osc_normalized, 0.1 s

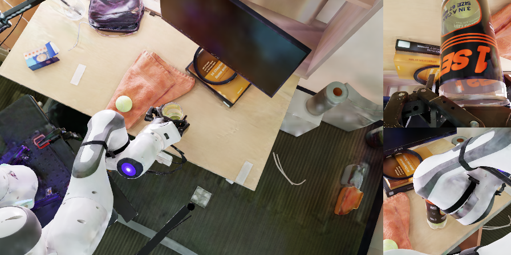R 579 -132 180, 65 30 -70, -42 91 0, 88. Camera 446 -385 1208, 14 16 -98, 77 -64 0

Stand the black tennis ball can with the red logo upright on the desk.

[-0.077, -0.039, 0.118, 0.000, 0.000, 0.000, -1.00]
